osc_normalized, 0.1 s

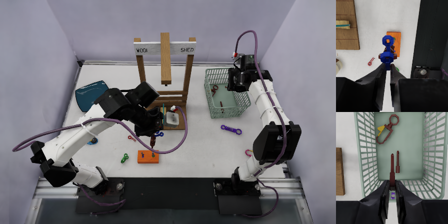R 416 -289 206, 62 6 -79, 5 -100 -4, 8. L 148 71 271, 2 -48 -87, -100 -5 0, 6. Camera -165 14 956, 51 -1 -86, 0 -100 1

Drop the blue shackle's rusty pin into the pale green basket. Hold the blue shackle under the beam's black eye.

[0.000, 0.000, 0.000, 0.000, 0.000, 0.000, 1.00, -0.002, -0.002, 0.003, 0.001, 0.006, -0.004, 1.00]
